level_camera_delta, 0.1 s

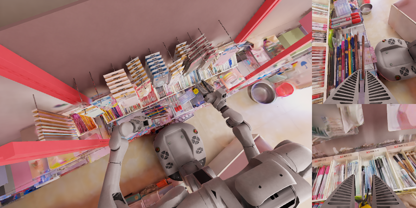R 317 939 380, -45 34 83, 90 18 41, 44. L -44 1027 128, 41 87 27, 24 19 -95, 13. Camera 1310, 0 97 24, 100 0 0

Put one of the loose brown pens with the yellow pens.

R498502499500500499501 L505506500500500500501
